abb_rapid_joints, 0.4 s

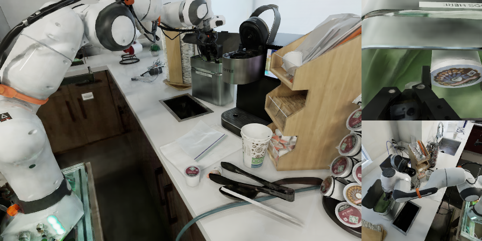R joints 20 44 6 -58 -8 120 12, 772 328 205, 30 9 -95, -25 97 2, 49. Camera 194 -549 479, 34 80 -49, 90 -43 -8
MoveAbsJ [20.0,44.1,6.2,-57.9,-8.4,120.0,12.1], vmax, fine, tool0;
g_MoveTo 49.3;

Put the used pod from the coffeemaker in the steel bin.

MoveAbsJ [20.6,49.9,5.1,-54.0,-9.7,123.3,13.3], vmax, fine, tool0;
g_MoveTo 39.0;
